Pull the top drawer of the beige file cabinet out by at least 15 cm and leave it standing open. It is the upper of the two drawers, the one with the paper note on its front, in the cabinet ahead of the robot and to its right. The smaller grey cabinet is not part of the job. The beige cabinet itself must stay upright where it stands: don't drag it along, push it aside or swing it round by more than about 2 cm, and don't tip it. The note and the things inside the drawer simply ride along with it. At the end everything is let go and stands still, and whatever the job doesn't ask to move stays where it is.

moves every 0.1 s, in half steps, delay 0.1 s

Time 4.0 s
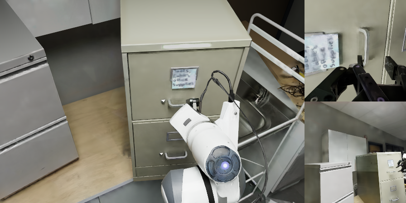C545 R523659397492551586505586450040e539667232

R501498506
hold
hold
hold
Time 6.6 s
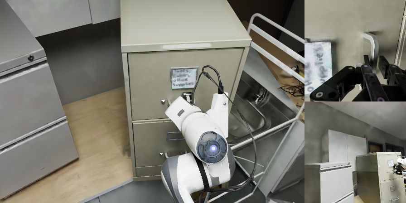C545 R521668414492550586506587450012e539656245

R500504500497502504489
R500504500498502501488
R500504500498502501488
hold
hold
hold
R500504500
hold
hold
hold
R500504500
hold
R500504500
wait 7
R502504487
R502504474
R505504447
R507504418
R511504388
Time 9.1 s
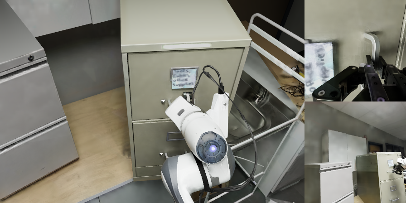C545 R521668413492550586506587450012e538657243

R514504364
R514504364
R513504360
R514504357
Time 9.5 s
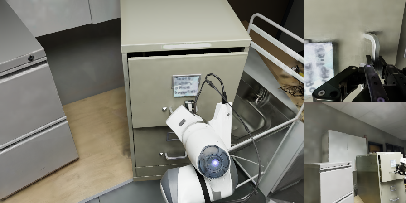C545 R523668401494550586505587450012e537664234

R513504371
R514504369
R512504370
R512504374
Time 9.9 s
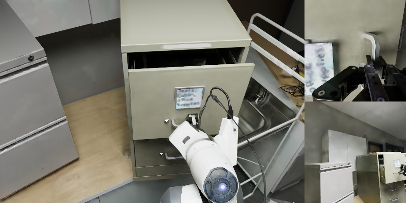C545 R524668388493550586505587450012e535675222

R511504384
R510504394e440586421
R508504408e437568432
R508504420
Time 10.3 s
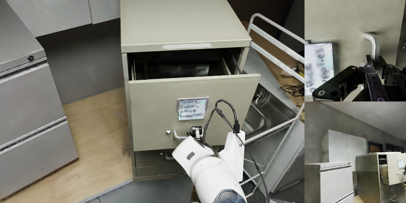C545 R525668377492550586504587450012e532685215

R507504430
R505504442
R505504447e445524459
R505504447e441520460
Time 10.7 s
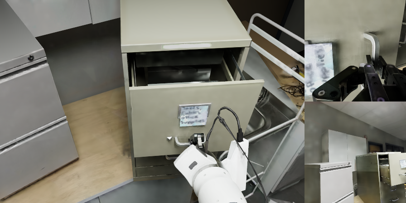C545 R525668373492550586504587451012e528688210

R505504447
R505504447
R504504450
R504504454e447518467
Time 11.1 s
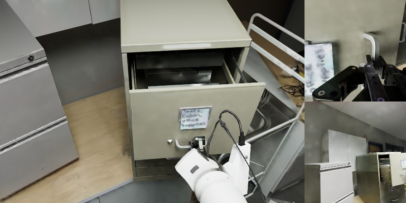C545 R526668370492550586504587450012e524688208

R504504459e452518472
R504504461
R504504466
R503504469
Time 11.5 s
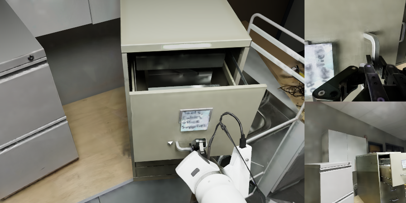C545 R526668369491550586504587450012e522688207

R503504469
R502504471
R502504474
R502504476
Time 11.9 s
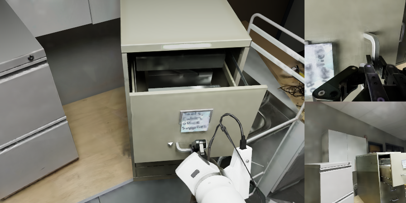C545 R526668368492550586504587450012e520689206

R502504478
R501504481
R502502483
R501502486
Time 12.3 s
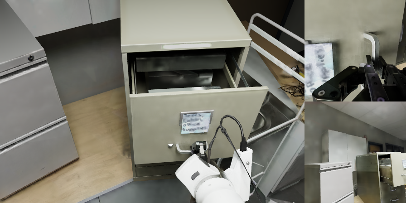C545 R526668366492550586504587450012e519689205

R500502488
R500502491
R501502493
R500502496
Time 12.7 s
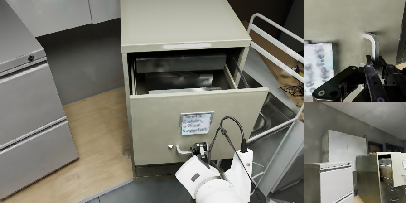C545 R526668366492550586504587450012e519690205

R500502496
R501502497
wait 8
R499502498500498500517
R499502498500498500517
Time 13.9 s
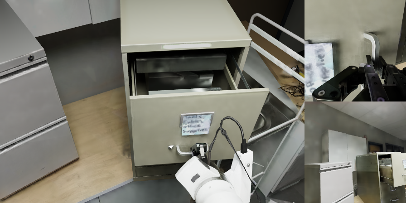C545 R526668365493550586505587450012e518691204

R499502498500498500517
R497502502500498500510
R489502509
R486504512
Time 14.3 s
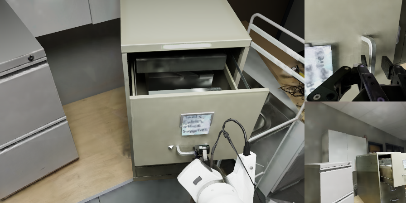C545 R528668364494550586505587450029e517692204

R486504512
R490502510
R494500510
R499498507
